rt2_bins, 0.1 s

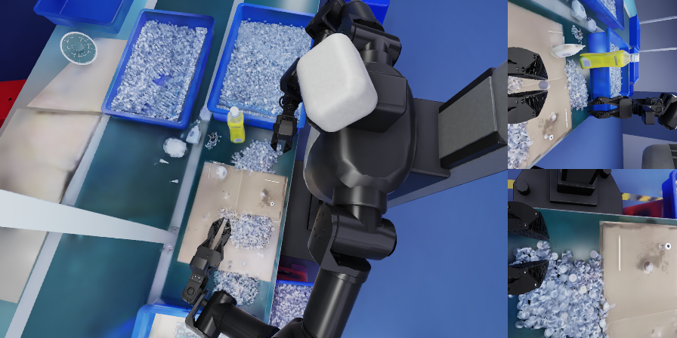R 162 -121 36, 2 37 -93, 100 -2 1, 28. L 313 217 121, -16 -94 -30, -99 16 0, 13. Camera 192 299 1047, 6 -30 -95, -98 -19 0

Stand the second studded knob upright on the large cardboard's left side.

0 127 126 128 128 128 128 179 128 128 128 128 128 128 255
